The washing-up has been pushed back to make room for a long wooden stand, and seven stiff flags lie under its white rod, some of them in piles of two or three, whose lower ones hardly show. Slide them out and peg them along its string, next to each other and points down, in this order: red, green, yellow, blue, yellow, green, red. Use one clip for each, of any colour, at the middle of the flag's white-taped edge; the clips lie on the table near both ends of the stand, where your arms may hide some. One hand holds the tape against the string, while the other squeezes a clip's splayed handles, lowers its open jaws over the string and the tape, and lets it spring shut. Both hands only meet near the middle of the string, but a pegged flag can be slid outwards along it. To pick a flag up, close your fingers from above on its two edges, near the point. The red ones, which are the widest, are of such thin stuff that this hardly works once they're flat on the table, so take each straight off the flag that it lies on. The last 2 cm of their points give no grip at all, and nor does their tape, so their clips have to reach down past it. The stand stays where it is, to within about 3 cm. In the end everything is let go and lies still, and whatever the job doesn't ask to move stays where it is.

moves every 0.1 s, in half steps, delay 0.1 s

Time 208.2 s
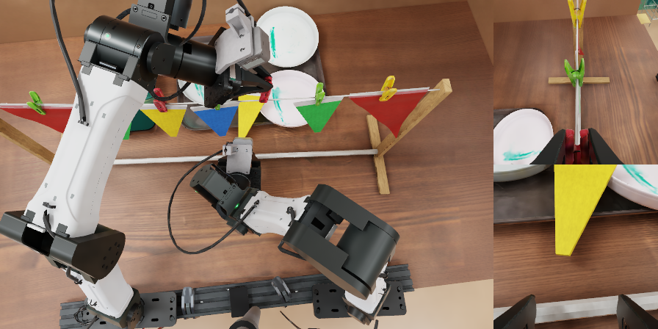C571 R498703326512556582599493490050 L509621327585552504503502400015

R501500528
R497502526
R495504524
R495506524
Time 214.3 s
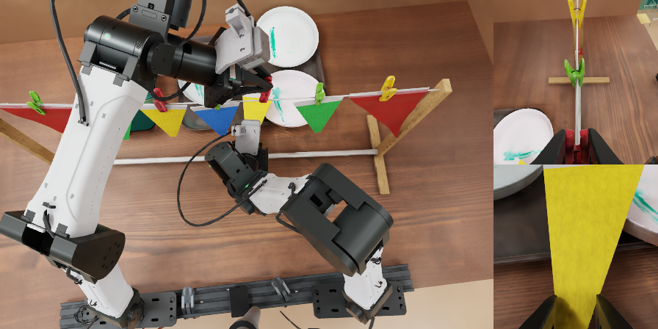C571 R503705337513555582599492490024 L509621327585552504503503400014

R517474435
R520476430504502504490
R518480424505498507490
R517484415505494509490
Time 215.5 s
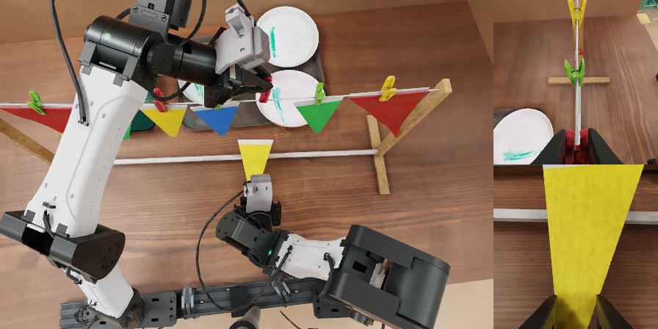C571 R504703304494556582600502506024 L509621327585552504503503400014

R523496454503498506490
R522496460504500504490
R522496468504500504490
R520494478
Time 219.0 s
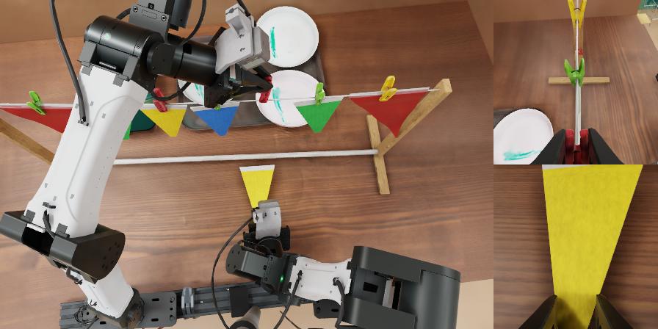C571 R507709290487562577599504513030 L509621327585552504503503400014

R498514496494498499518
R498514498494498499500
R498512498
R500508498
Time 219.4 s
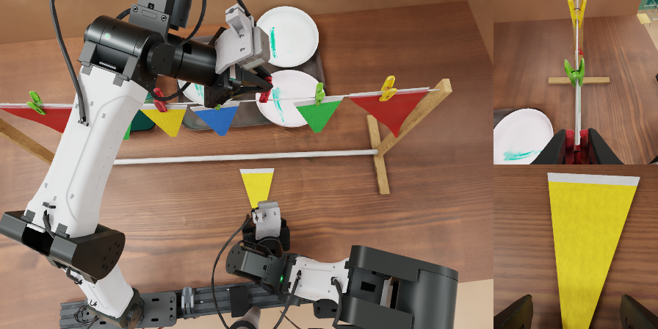C571 R507710289487564576599505514053 L509621327585552504503503400014

R500500500494500499500
R500494500490502499500
R498484498480504498500
R490472499470504501500
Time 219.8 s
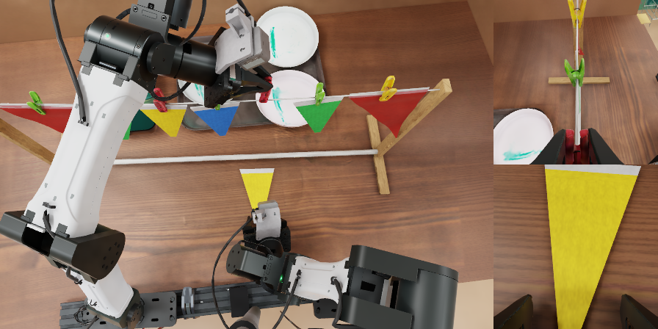C571 R509712288489567573599501514053 L509621327585552504503503400014

R480458496457506505500
R470448495449506509500
R458440495446508512500
R456440493444506512500
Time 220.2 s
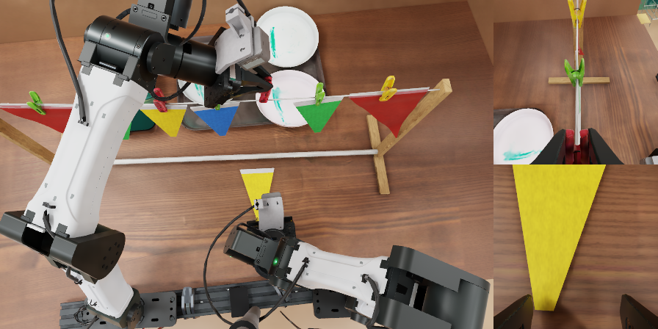C571 R513709286501584554599493509053 L509621327585552504503503400014

R458446494452504513500
R462454494459502512500
R468466495471500511500
R474476497479498508500
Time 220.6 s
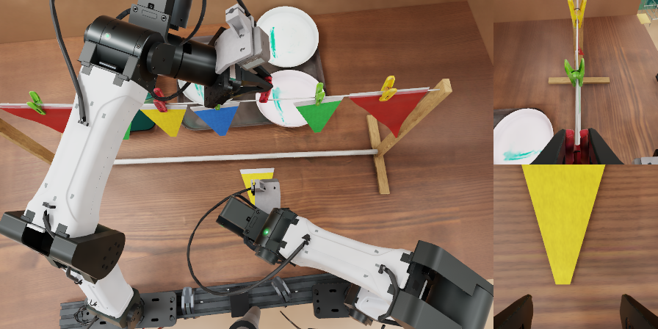C571 R511702284502595531600496504053 L509621327585552504503503400014

R480482500487498507500
R483484504493496505500
R485484508
R485484508
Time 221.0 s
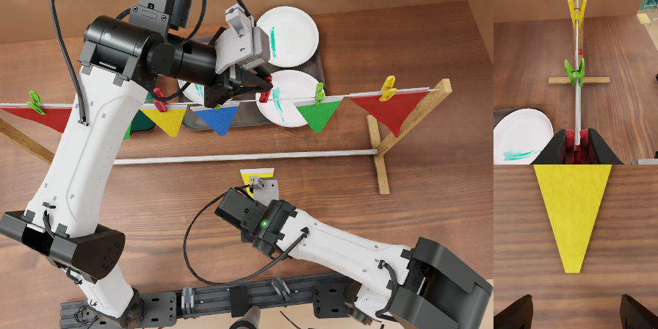C571 R509701283501597524600498504053 L509621327585552504503503400014

R487484511
R489488509
R495494506
R498496502
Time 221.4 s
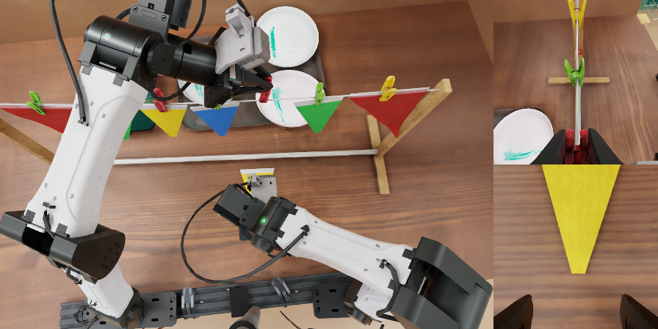C571 R508700284499597524600499505053 L509621327585552504503503400014

hold
hold
hold
hold
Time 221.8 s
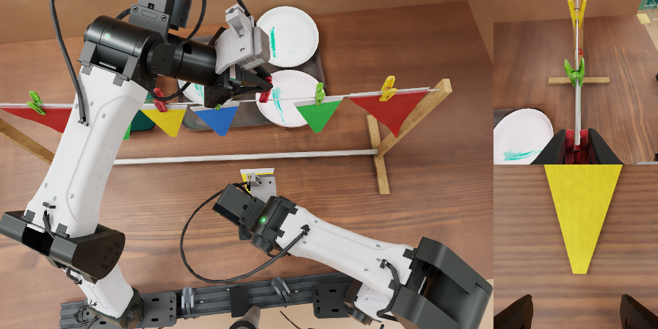C571 R508699284499597524600499506053 L509621327585552504503503400014

R500504504498502500500
R499508506494502499500
R501518512484502498500
R500526516474502499500
R498532520466500500500
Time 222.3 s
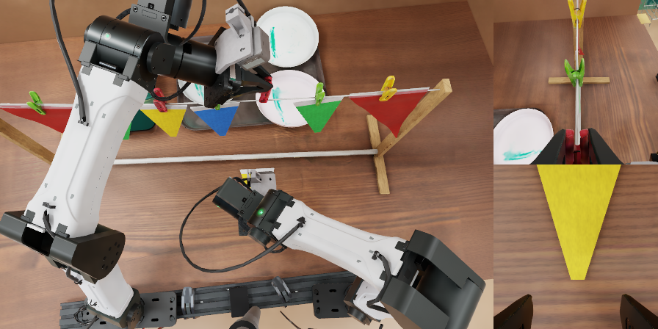C571 R508701286501598519600498503053 L509621327585552504503503400014

R494534517464498502500
R491522507474496503500
R490524499483494504500
R490522495489494505500
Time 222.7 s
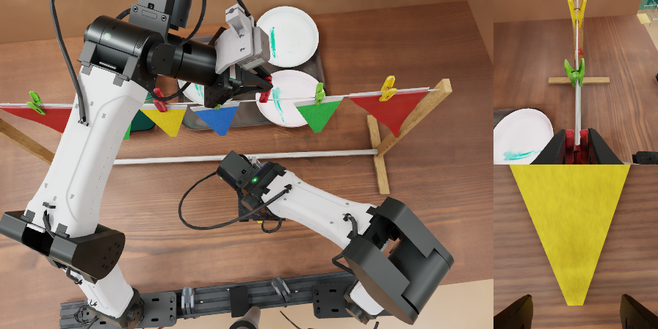C571 R508706290502600503600498502053 L509621327585552504503503400014

R496524496492498503500
R496522500496498504500
R496522498
R498520496
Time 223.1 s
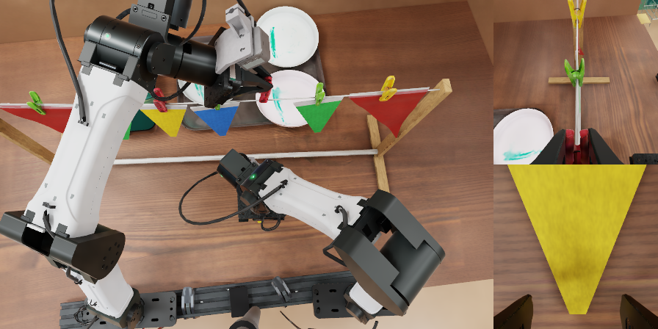C571 R508709290501600500600499503053 L509621327585552504503503400014

R503522492
R505524490
R507524489
R512526485
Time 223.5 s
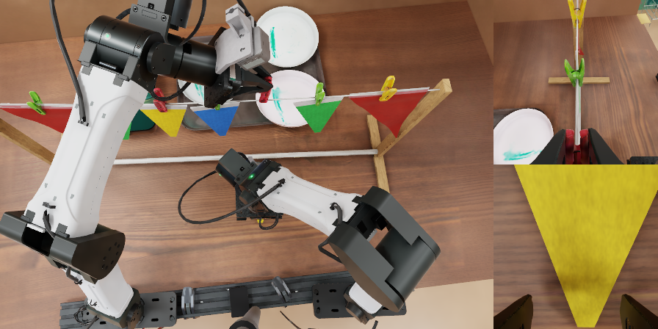C571 R506711291500600500600500503053 L509621327585552504503503400014

R512522485
R514522481494500495500
R514518481494500497500
R514516483
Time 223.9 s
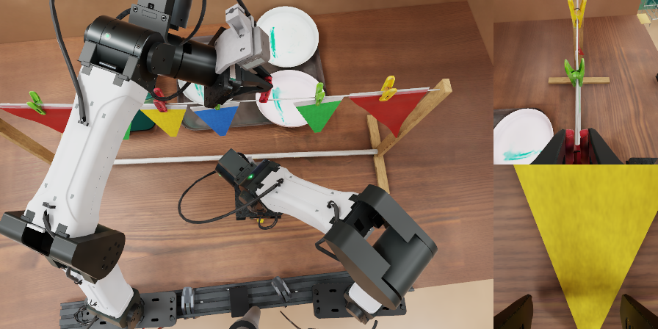C571 R506712291500600501600500503053 L509621327585552504503503400014

R514516483
R514516483
R511512487
R507506495
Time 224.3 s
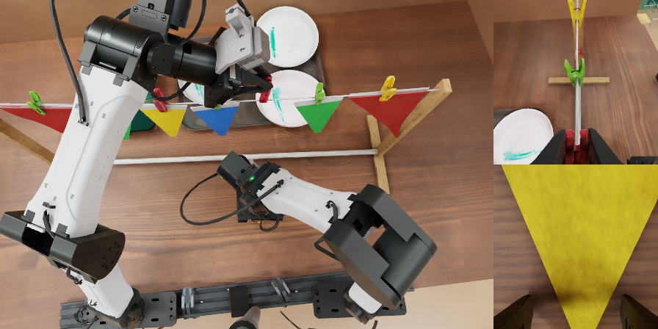C571 R507713290500600499600500503053 L509621327585552504503503400014

R504504496
R505504494
R504504496
R505504494
R505504494
R505504494
R504504496
R505504494
R504504496
R504504496
R504504496498500498460
R504504496498500498460
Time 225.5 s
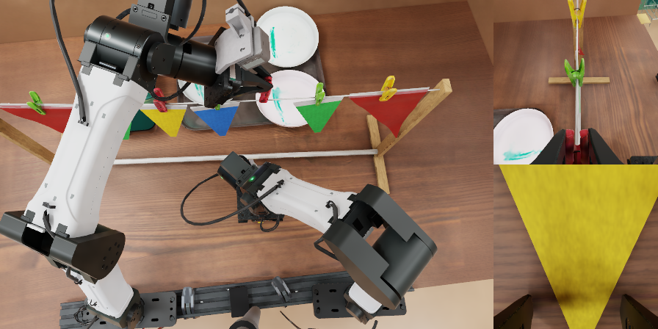C571 R507713290501600499600499503043 L509621327585552504504503400014

R501504494498500500481
R498504496500500500486
R498504496500500500486
R500504496500500500486
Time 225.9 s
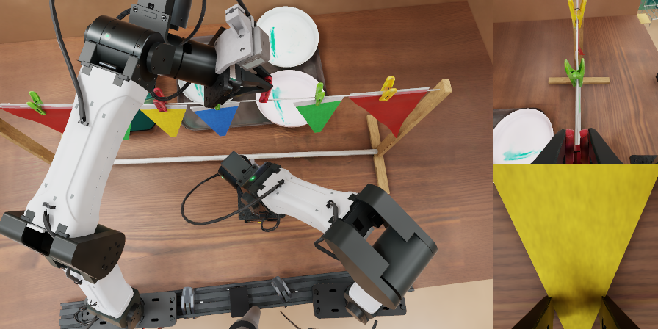C571 R508713290501600499600499503029 L509621327585552504504503400014

R498496496
R498490496
R497484490
R498480486
R497480488
R495482489
R493482493
R492482495
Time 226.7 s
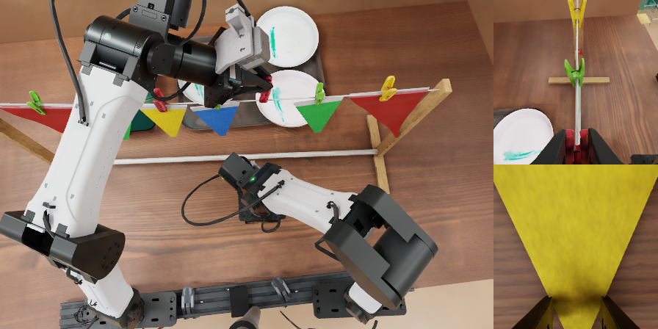C571 R508713289502600498600498503029 L509621327585552504504503400014

R492482495
R494482495
R494484497
R498490500
R500496500
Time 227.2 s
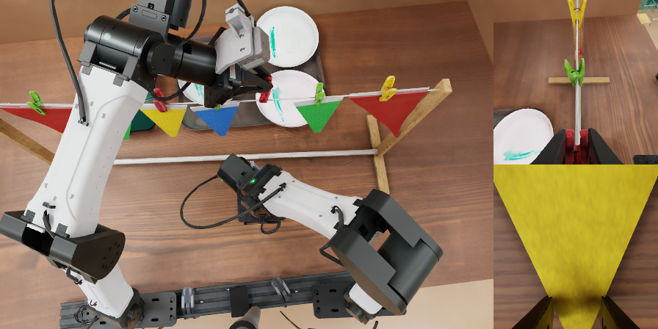C571 R507711288500600499600500503029 L509621327585552504504503400014

hold
hold
R500496500504498500490 L494494499
R500494500508498501490 L488490499
R500490502520498502490 L474484495
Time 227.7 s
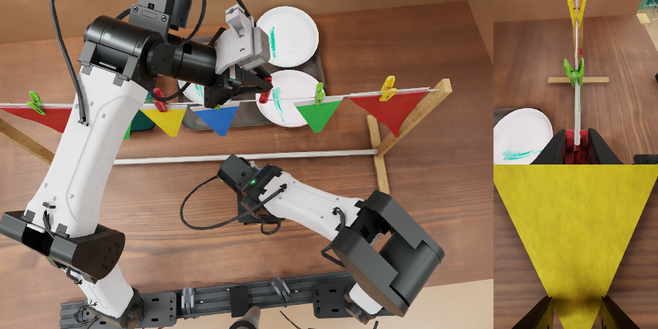C571 R507711288500600499600500503029 L509622326585552504503501400014

R504486504530500501490 L460474496502500498490
R507480513546500501490 L460478496
R510474519556502500490 L470484497507504495490
R517468526564504501490 L485486494505506494490
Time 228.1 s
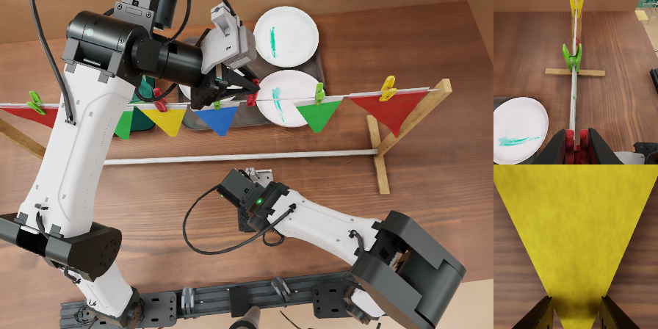C571 R506708286496599514600504506029 L503621325584554504505498400014

R521462532570504500490 L491486491505506494490
R526456541572506500490 L497486494505504494490
R527452547575508498490 L496486496505504494490
R528446553575508498490 L496486496505504494490
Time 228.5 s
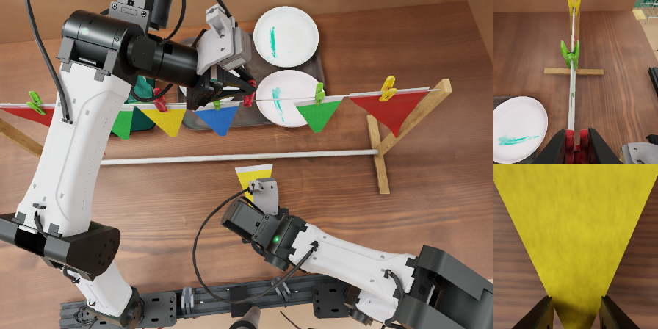C571 R507703289488588546599507511029 L502621325584554503504498400014

R528440557575510496490 L496486496505502494490
R528436557571510494490 L496488496
R528436555568510489490 L498490496
R527440551560510486490
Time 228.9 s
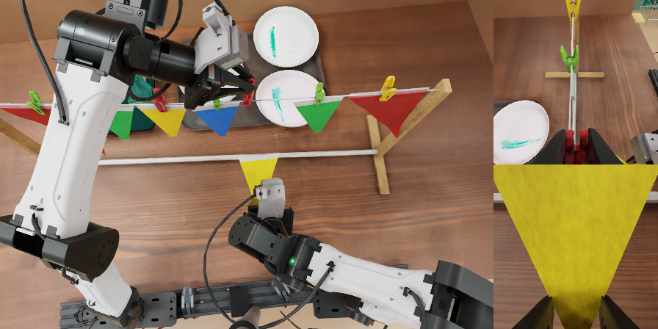C571 R507694296484564575599512511029 L502619325586552503503500400014

R527444547552510482490 L500504502
R525448545544512481490 L500508502
R525454545540512480490 L500506502
R525460545534514480490 L500504502
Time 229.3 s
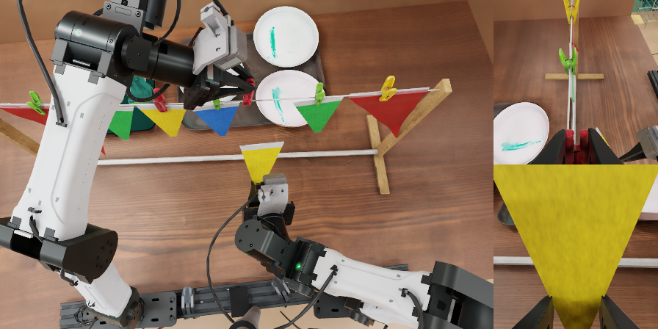C571 R506682303483540590598513512029 L502619324586551503503500400014

R530472543531514475490
R528474543527514477490
R525476545525514475490
R523476545523514476490
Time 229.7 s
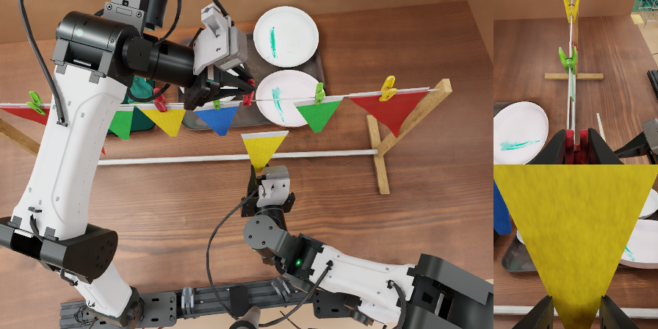C571 R506673310487522597599512511029 L502620324586551503503500400014

R521476547523512476490
R519478544521512476490
R515482544519510476490
R510486539516508480490
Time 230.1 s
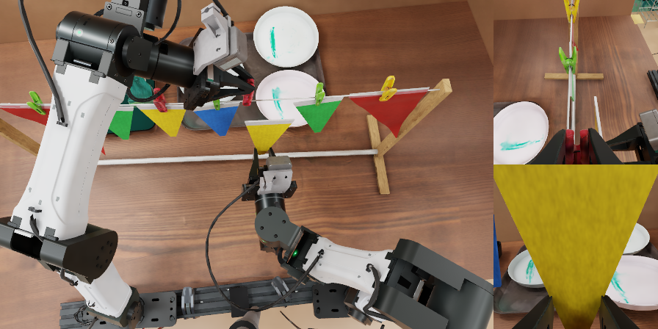C571 R508666316492508599599510507029 L502620324586551503503500400014

R506488537514506481490
R501492530510504485490
R497494526505502487490
R494494521503502490490
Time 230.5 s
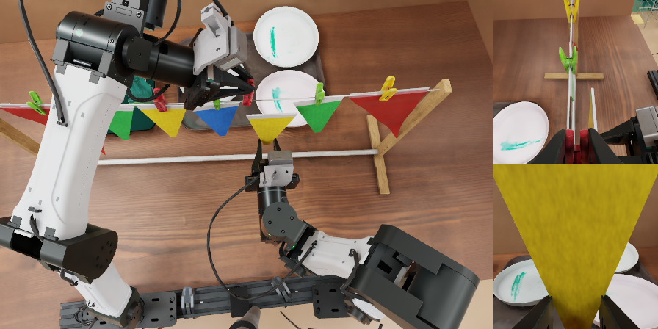C571 R510664320495501600600504505029 L502620324586551503503500400014

R492494519505502494490
R492494517
R494498517
R494496515
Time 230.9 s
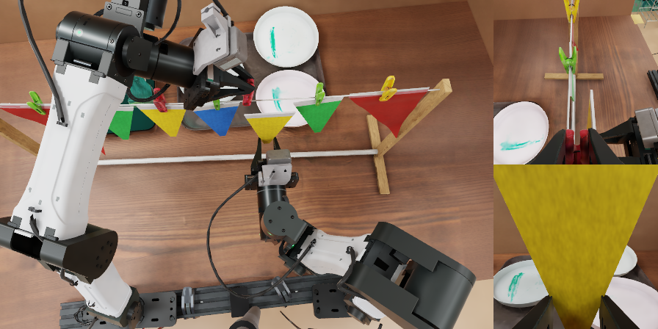C571 R510663320495500600600501505029 L502620324586551503503500400014

R494496515
R495496512
R497498508
R500498504
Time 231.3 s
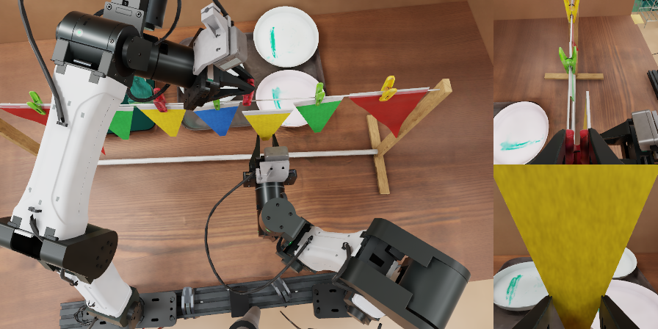C571 R509663322496499600600500504029 L502620324586551503503500400014

hold
hold
hold
R499502510500500502490 L508502503
R498504518 L516504504
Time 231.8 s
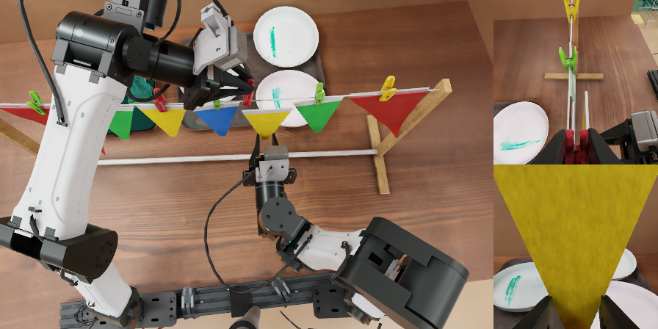C571 R509663322496499600600500504029 L502620324586551503503500400014

R498504520500500504490 L523508507
R498504518 L526512505
R497502514 L528516501
R497502512 L526520501496502504490
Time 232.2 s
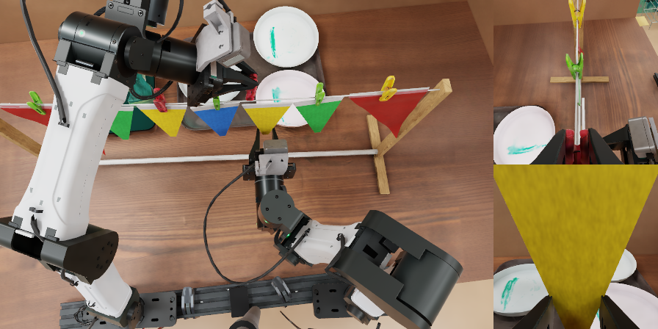C571 R510663326497499600600500503029 L503618326586550505504503400014

R497502506 L524524503494502503490
L525526507494500503490
L527526509494500503490
L521530506491500505490
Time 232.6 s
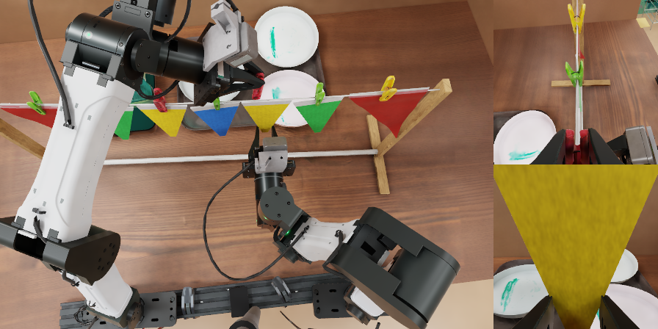C571 R509664327496499600600500504029 L506618326587549505503505400014

L515532506491500505490
L513530507491500505490
L512528505491502505490
L512528503492502503490
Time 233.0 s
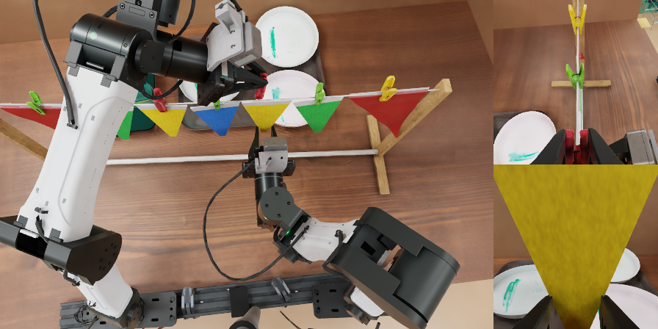C571 R509664327496499600600501504029 L507618326586550505504504400014

L512526503494502503490
L510518501
L506516501
L504516502
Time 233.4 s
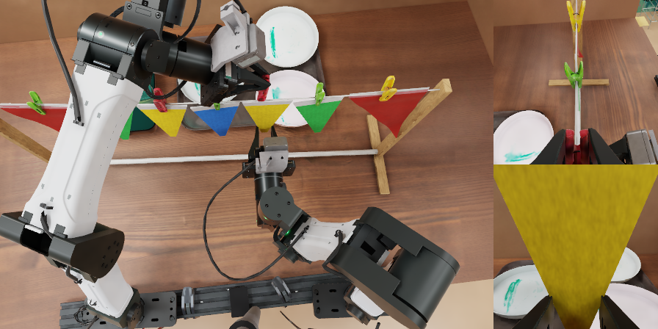C571 R509664327496499600600502504029 L508620326586551504503503400014

L500510502
L500506500
L500504500
hold
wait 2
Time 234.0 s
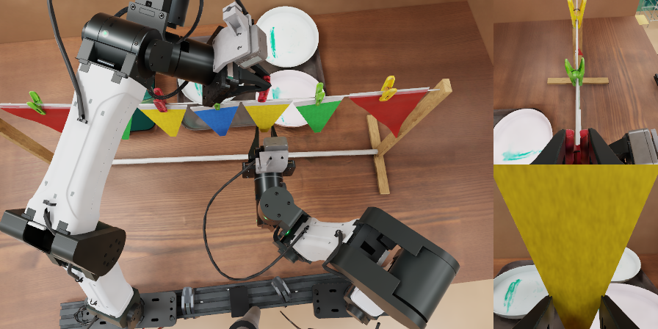C571 R509664327496499600600502504029 L508621327586551503503502400014

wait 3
L500502498
L502504496
L503504494
L503498494
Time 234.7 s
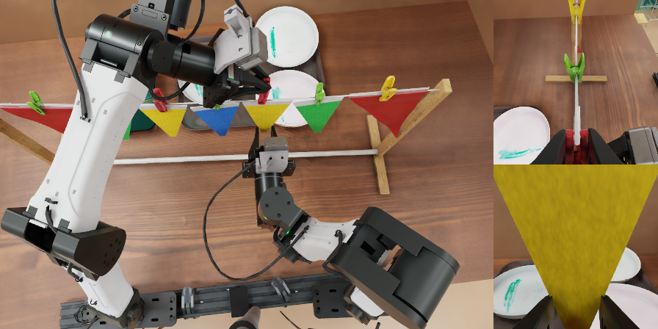C571 R509664327496499600600502504029 L509623327585552502503500400014

L501490492
L499482492
L497478492506500499490
L497476492506498499490
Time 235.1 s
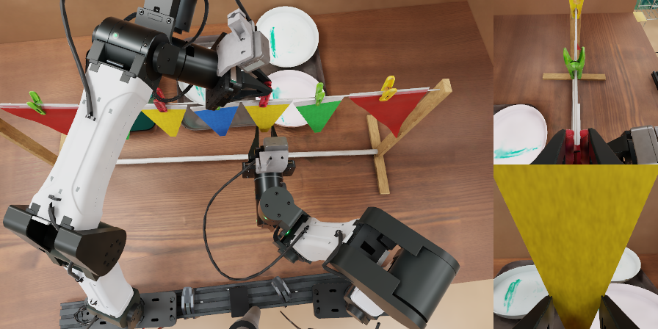C571 R509664327496499600600502504028 L509626327585553501503498400014

L497476494506498497490
L497476492506500497490
L497478492506500499490
L497482492
L497486494
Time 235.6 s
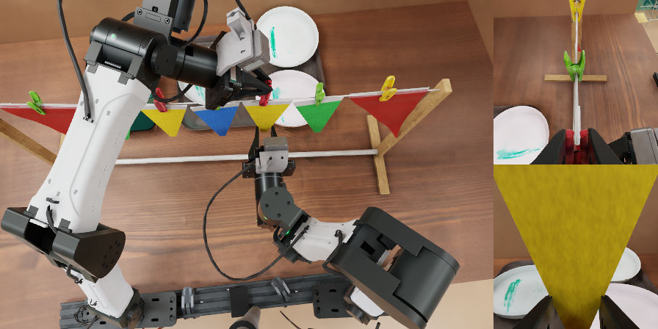C571 R509664327496499600600502504028 L509624327585552503503499400014

L498490496
L500496498
L500498502
hold
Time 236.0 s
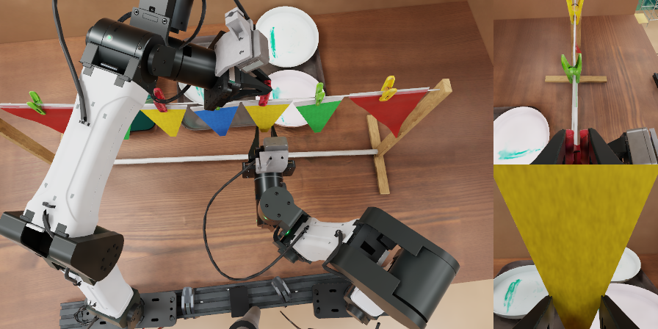C571 R509664327496499600600502504028 L509623326585552503503500400014

L502500502
L504502502
L506506503
L508508503
L506514503
L504520500
L504524498
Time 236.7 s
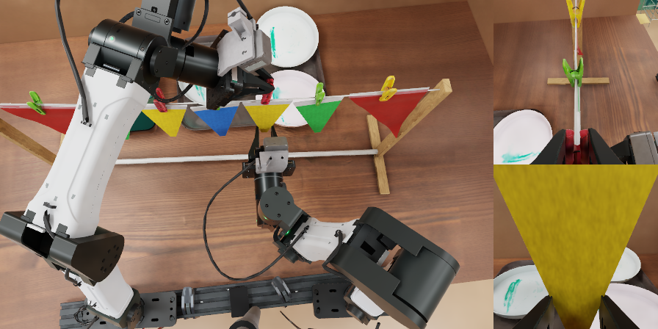C571 R509664327496499600600502504028 L510623326586551504503503400014

L504524498
L504524498
L502524498
L500520498
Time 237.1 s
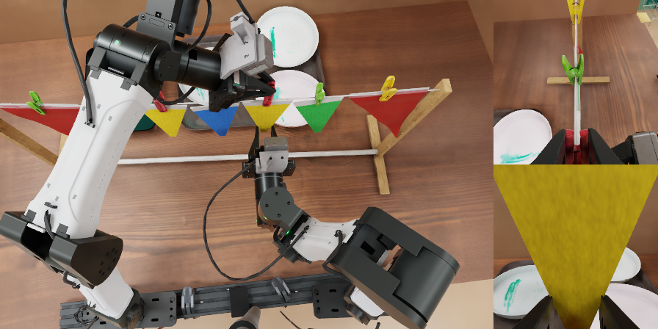C571 R509664327496499600600502504028 L511625326586551504503503400014

L500516498
L500512500
L500512500
L500510498
L500512500
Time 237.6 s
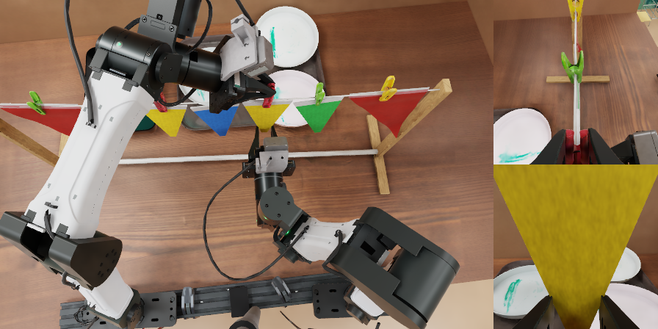C571 R509664327496499600600502504028 L511626326586552504503502400014

L500510500
L500506500
hold
hold
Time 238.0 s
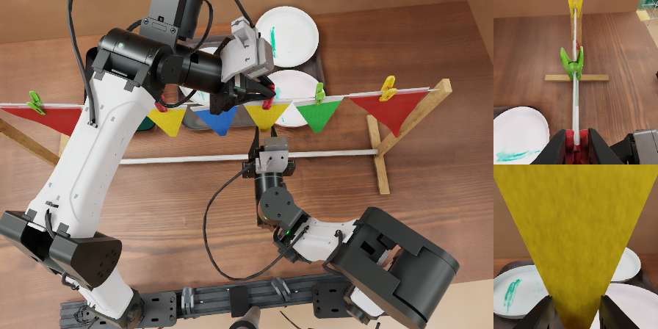C571 R509664327496499600600502504028 L511627326585552503503501400014

hold
L500500500500500500534
L500500500500500500534
L500500500500500500523
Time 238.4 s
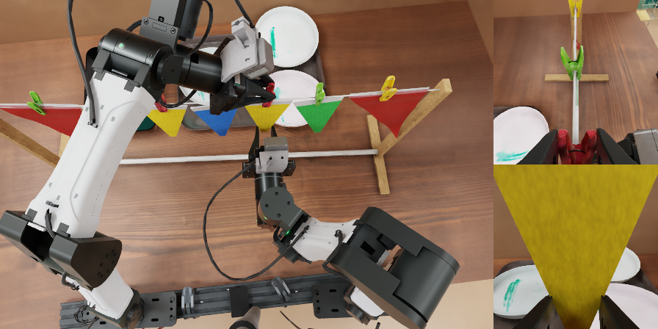C571 R509664327496499600600502504028 L511627326585552503503501400036

hold
hold
hold
R500500500500500502526 L498490500
R500500500500500502526 L496478500
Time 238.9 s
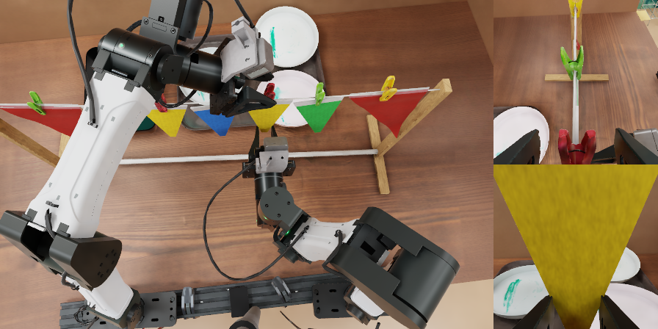C571 R509664327496499600600502504032 L510627326585552503503501400047

R499500490500500502517 L492460501
R500500480 L491440507
R503500458 L483444508504500496500
R505500434 L479460510500500496500
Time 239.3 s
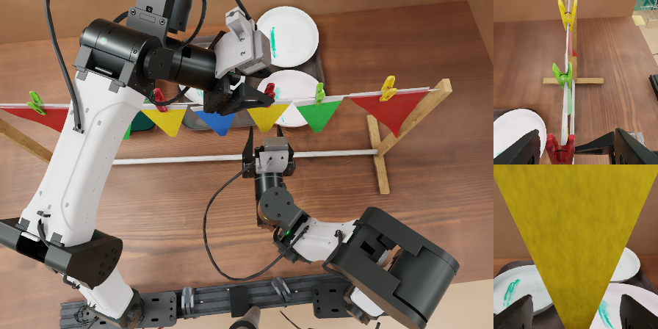C571 R509664326496499600600502504053 L509618323585552503503501400047

R509496439498502502500 L471474507498496496500
R513490453496504502500 L468476503499496494500
R514492465492506501500 L471484487499494492500
R514492467490504503500 L473480471501490490500
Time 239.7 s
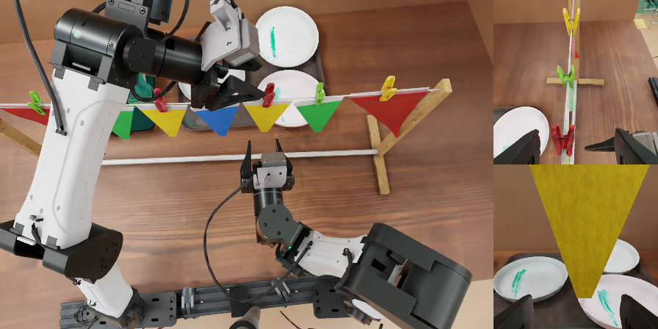C571 R508664318495502600600499505053 L505614323585552506506501400047

R512490467487504507500 L473480455499488490500
R509484469489504509500 L471484449495484489500
R505478470493504513500 L469498452493482489500
R501470474494504515500 L467508454491478491500
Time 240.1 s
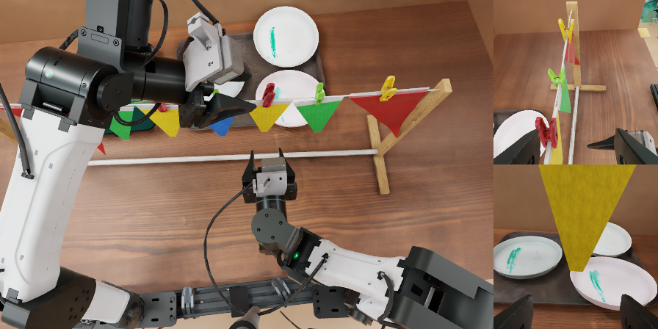C571 R510666314496512599600493505053 L501610315588546513512506401047

R499468474494504517500 L465514452489476491500
R499464474494504517500 L465516450491474491500
R499464476494504519500 L463518450491472489500
R498462478496504520500 L463520452489470489500
